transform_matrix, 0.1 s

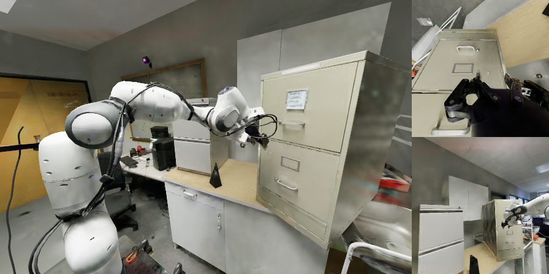R 623 -354 416, 55 -29 -79, 48 88 1, 65. Camera -84 -493 639, 81 53 -24, 54 -84 -5
matrix: -0.690 0.476 0.546 0.623 0.379 0.879 -0.289 -0.354 -0.617 0.008 -0.787 0.416; gripper: 0.065

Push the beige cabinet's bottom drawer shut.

done
